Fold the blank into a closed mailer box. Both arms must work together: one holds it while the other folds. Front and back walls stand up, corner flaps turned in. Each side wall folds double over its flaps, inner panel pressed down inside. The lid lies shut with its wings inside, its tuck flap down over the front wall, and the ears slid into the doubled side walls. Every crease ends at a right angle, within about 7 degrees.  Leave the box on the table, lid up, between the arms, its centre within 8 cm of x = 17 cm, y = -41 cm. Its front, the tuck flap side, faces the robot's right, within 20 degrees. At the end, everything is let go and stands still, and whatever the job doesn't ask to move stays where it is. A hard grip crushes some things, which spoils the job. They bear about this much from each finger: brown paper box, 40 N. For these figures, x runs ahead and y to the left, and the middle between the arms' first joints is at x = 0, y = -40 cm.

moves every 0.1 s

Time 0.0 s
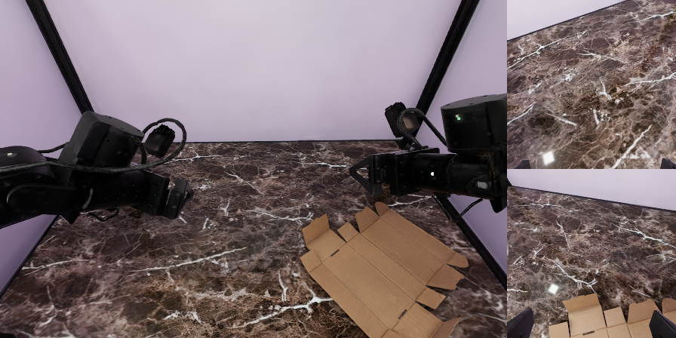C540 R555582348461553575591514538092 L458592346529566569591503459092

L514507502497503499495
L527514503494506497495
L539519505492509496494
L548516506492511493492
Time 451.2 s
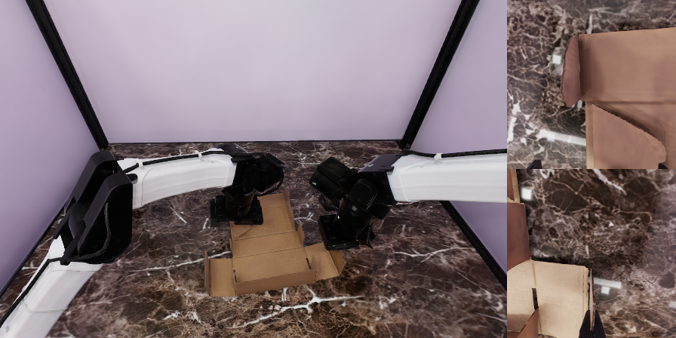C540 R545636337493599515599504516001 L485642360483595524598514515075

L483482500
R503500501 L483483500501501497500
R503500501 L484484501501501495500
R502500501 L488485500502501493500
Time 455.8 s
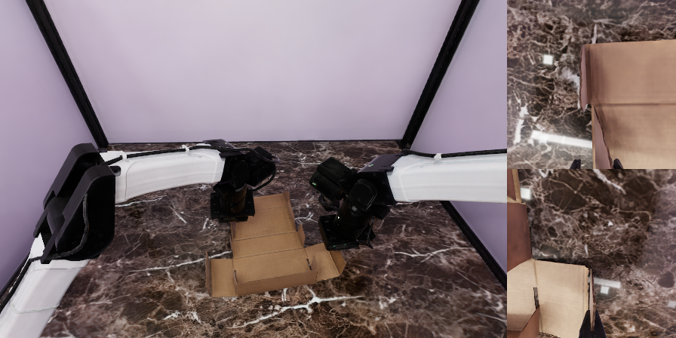C540 R546636337494599515599503516001 L484639361490596525599507514018

L499500501500500500492
L499500501500500500493
L500500500500500500495
hold
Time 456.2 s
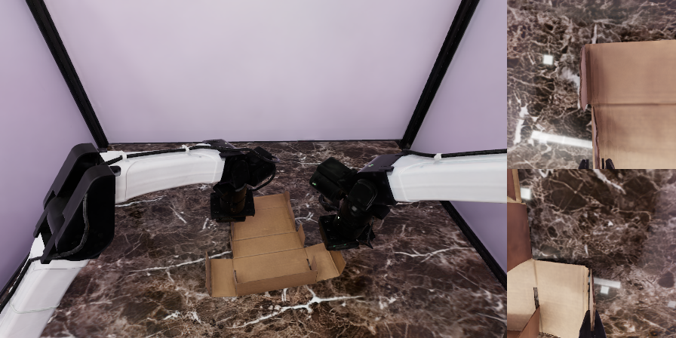C540 R546636337494599515599503516001 L484639361490596525599507514007

hold
hold
hold
hold
L500500500500500500495
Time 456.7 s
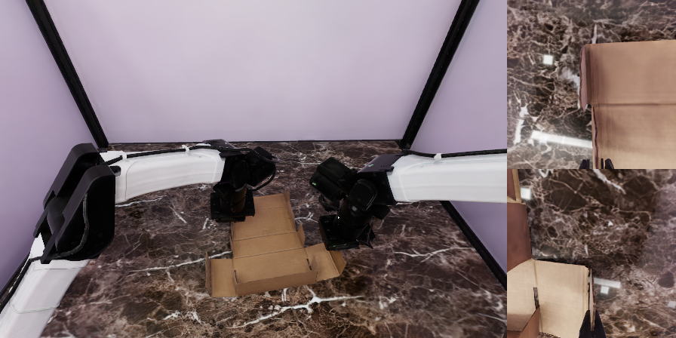C540 R546636337494599515599503516001 L484639361490596525599507514005

L500500500500500500495
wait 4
L499498499
L500495499
L500491498
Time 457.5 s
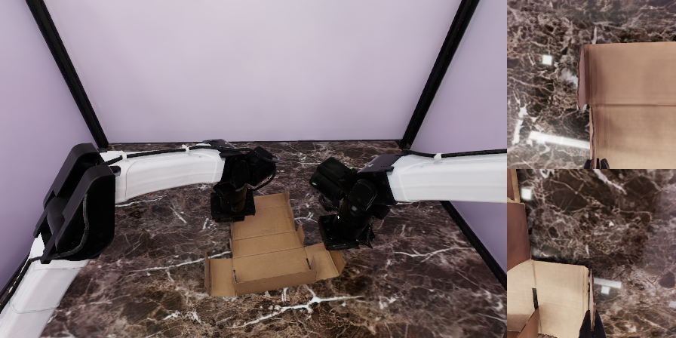C540 R545636337494599515599504516001 L484639361490596526599506516001

L501487498
L501484496
L501482495
L501480492
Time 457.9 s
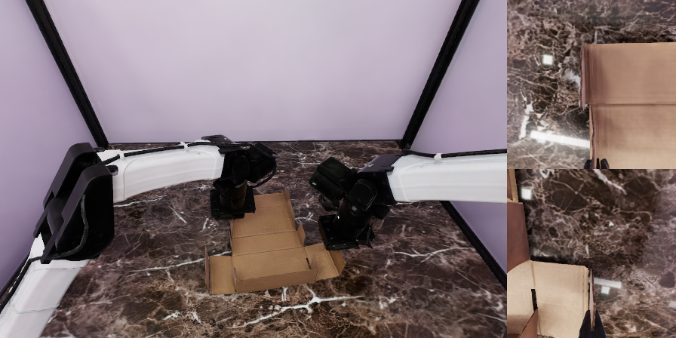C540 R545636337494599515599504516001 L484637361490596526599507516001

L502478488
L502477484
L503475481
L503474479
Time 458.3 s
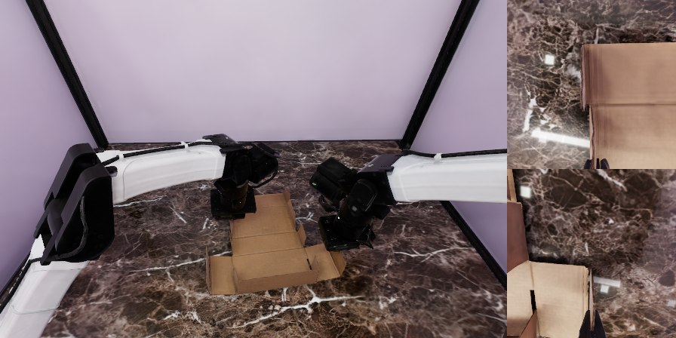C540 R546636337494599514599503517001 L484635360488596526598508516001

L503473479
R499499503 L503474479
R498499503 L502478480498502498500
R498499503 L502482478497502499500
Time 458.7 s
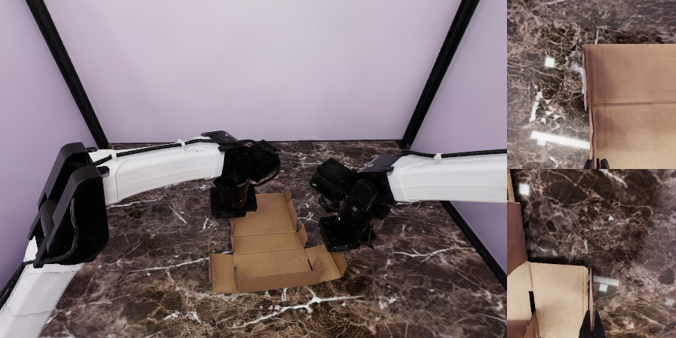C540 R546636336495599514598503518001 L485632359488595528598507517001

R498499503 L503484476497502499500
R499499503 L503485475496502499500
R499499504 L503486476496502498500
R499499504 L502487477495502498500
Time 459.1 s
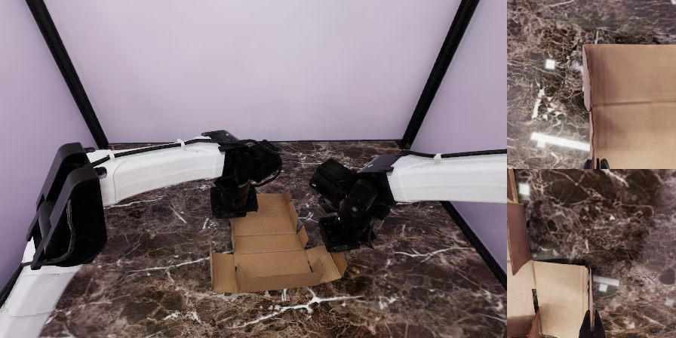C540 R546636336495599514598503518001 L485630358488595530598507517001

R499499504 L501489478495503498500
R499499504 L501490478495503499500
R499499503 L501491478495503499500
R499499503 L502491478495503499500
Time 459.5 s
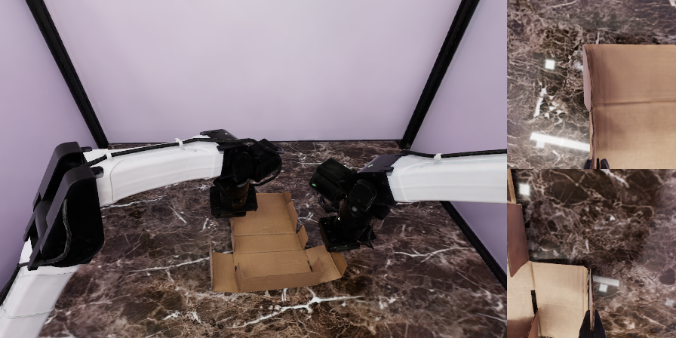C540 R546636336495599514598503518001 L485629358488594531598507518001

R499499503 L502492479495503499500
R499499503 L502496481494503499500
R500499504 L501502483493503501500
R500499504 L500507486493503502500
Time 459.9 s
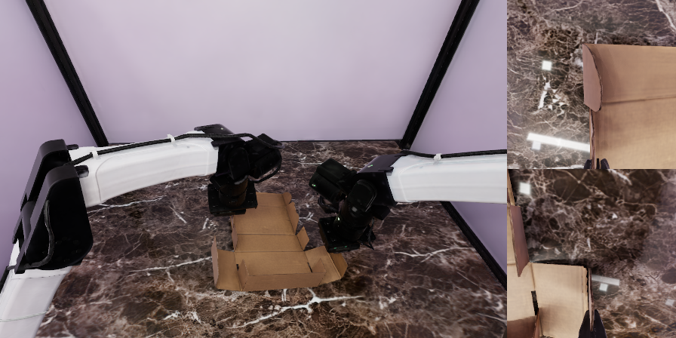C540 R546636336494599513598503518001 L485625356490594532598504518001

R500499504 L500509487493503502500
R500499505503502500500 L501508489494503501500
R501499505503502500500 L501508490494503501500
R501499505503502500500 L501508491494503501500
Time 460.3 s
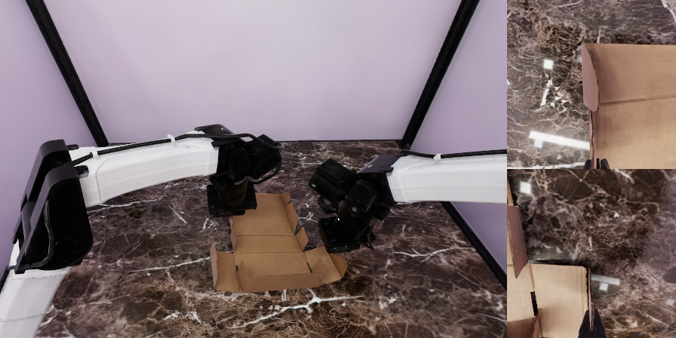C540 R545636335494599513598504518001 L485626356489594531598505518001

R501499505503502500500 L502508491495503500500
R501499505503502500500 L501507492495503501500
R500499506503502500500 L501507492495503501500
R500499506503502500500 L501507493496503501500
R501499506503502500500 L501506493496503501500
R500499506503502500500 L501506493496503501500
R500499506503502500500 L501506493496503501500
R500499506503502500500 L501506493496503501500
R500499506503502500500 L501506493496503501500
R500499506503502500500 L501506493496503501500
R500499506503502500500 L501506494496503501500
R500499506503502500500 L501506494496503501500
R500499506503502500500 L501506494496503501500
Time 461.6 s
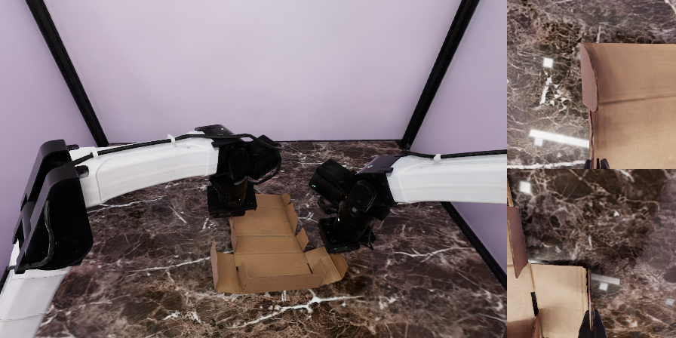C540 R545636335494599513598504518002 L485626355489595530598505518001

R500499506503502500500 L501506494496503501500
R501499506503502500500 L500510501496503501500
R500499506503502500500 L499513508496503501500
R500499506503502500500 L498519514496503501500
R500499506503502500500 L498523520497503500500
R500499506503501500500 L499518519498503500500
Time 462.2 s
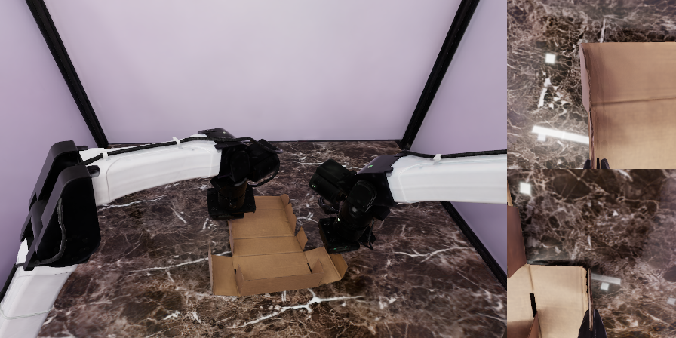C540 R545636335494599513598504517002 L484630356488596525598508518001

R500499506 L501515521500503499500
R501499505 L502514521502503499500
R501499504 L503512522503503498500
R501499503 L503512521504503498500
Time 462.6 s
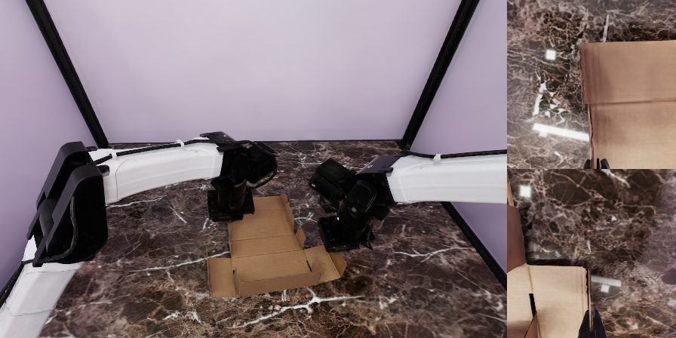C540 R545636336494599515599503516002 L483634357488597523598508518001

R501499502 L503512520504503499500
L502514520504503499500
L501514518504503500500
L501515518504503500500
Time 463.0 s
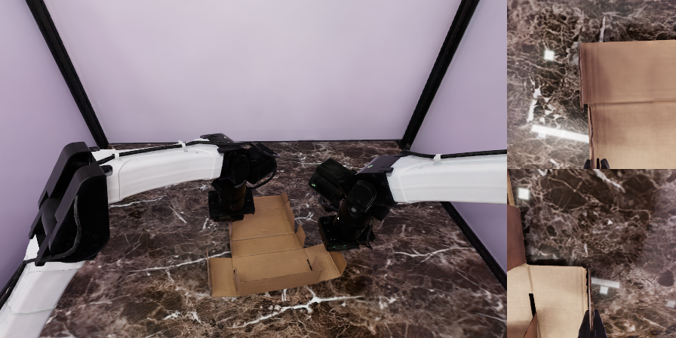C540 R546636337495599516599502516002 L483635358489597523598507517001

L501516517504503500500
L501515517504503500500
L501514517504502500500
L501511517504502500500
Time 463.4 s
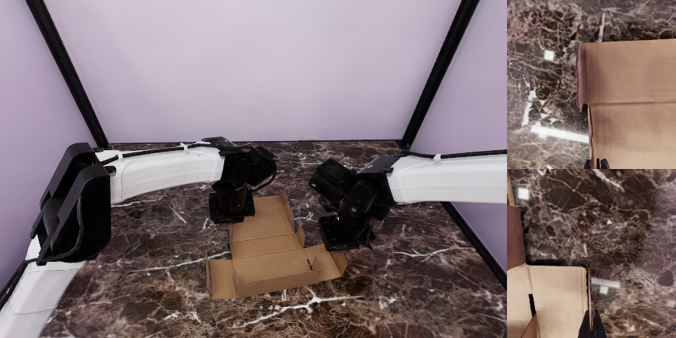C540 R546636337495599516599502516002 L484637358489597523598507517001

L501509517504502500500
L500508517504502499500
L500508517504502499500
R499500499 L500507515504502500500
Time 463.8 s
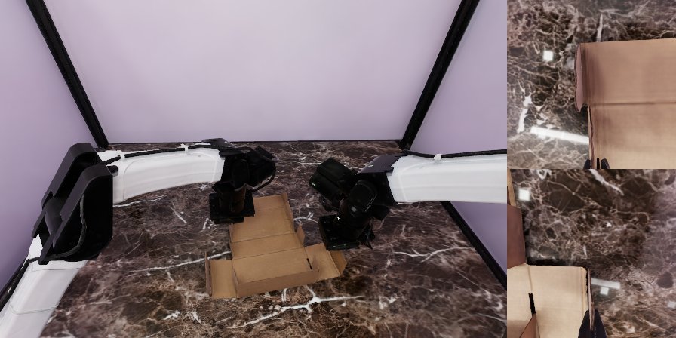C540 R546636338495598517599503516001 L484639359489597523598507516001

R499500497 L500504512504501500500
R500500496 L500501509504501500500
R500500496 L500501509504500500500
R500500496 L500501509504500500500
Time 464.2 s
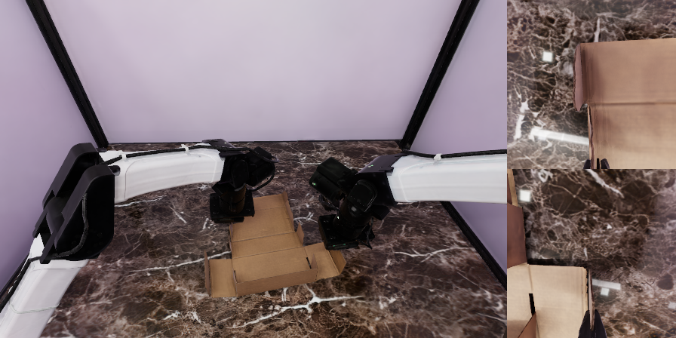C540 R546636338494598517599503516001 L484639360490597523599507515001

R500500496 L500501508504500500500
R500500496 L500501508503500500500
R500500496 L500501508503500500500
R500500496 L500501508503500500500
R500501496 L500500508503500500500
R500501496 L500500508503500500500
R500501497 L500501508503499500500
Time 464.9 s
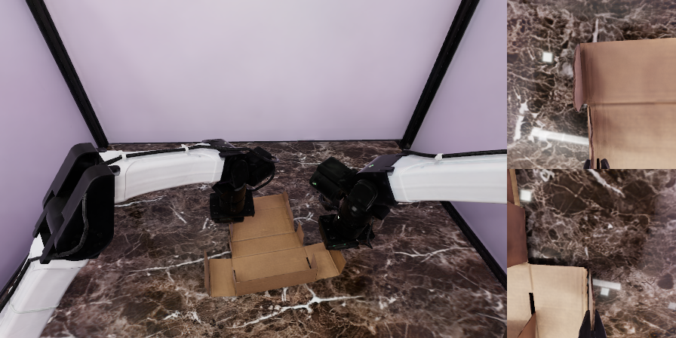C540 R546636338494598517599503516001 L484639360490597524599507514001

R500501497 L500501507503499500500
R500501497 L500500507503499500500
R500501497 L500501508503499500500
R501501497 L500501507503499500506
R501501497 L500501507503499500500
R501501498 L500501507503499500500
R501501498 L499501507503498500500
R501501498 L499501506503498500500
R501501498 L499501506503498500500
R501501498 L499501506503498500500
R501501498 L499501505503498500500
R501501498 L499501505503498501500
L499501505503498501500
L499501505503498500500
L499501505502498500500
L499501504
L499501504
L499501504
L499501504
L499501504
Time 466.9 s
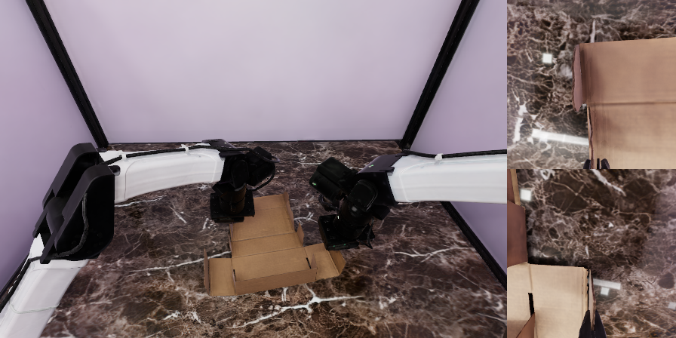C540 R546636338494598516599503516001 L484639360490597524599507513002

L499501504
L499501504
L499501504
L499501504
L498500503503498494500
L497500503504498488500
L496500503504498482500
L497499502503499478500
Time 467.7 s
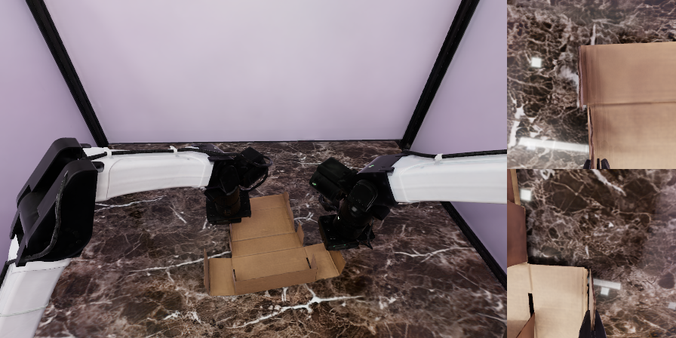C540 R546636337494598516599503516001 L483640361500596529599496514002

R500502499 L497499502502500475500
R500504499 L496499502502500474500
R501506499 L496499502502500473500
R501508499 L496499502502500472500
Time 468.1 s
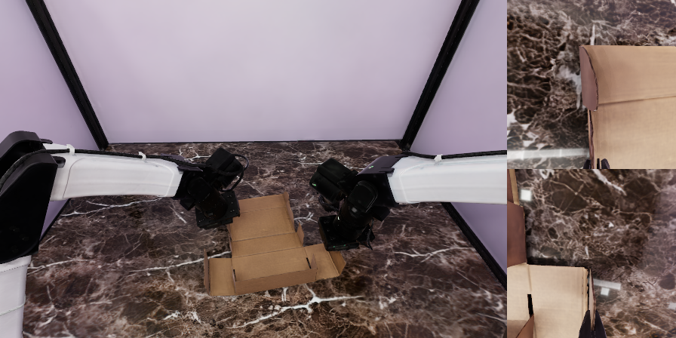C540 R546636337494598517599504516001 L482640360524591533595470513002

R501507499499500500514 L497499502500500480500
R500505499499500500506 L498499501499500488500
R500504499 L499499501498499495500
R500503498 L498498500498498497500
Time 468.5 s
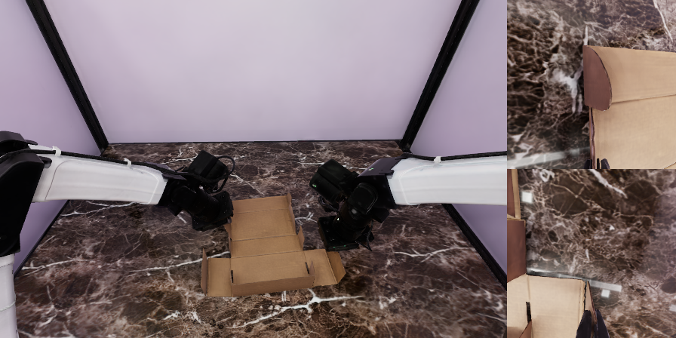C540 R545637338493598518599504516004 L483640361536587534591459509001

R501504497 L496499499497497498500
R501504497 L496499499496496498500
R501504497 L496498499496496499500
R501503497 L496498499497496499500
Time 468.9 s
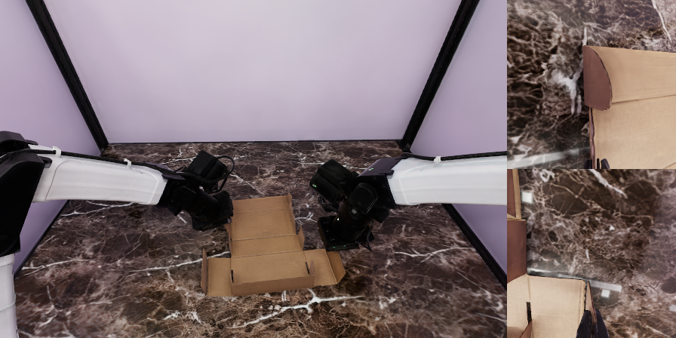C540 R545637338493598518599504516004 L483640361537587534590458509001

R501503497 L496499498497496499500
R501503497 L496499498497497499500
R501503497 L496498498497497500500
R501503497498500499505 L496499499498497500500
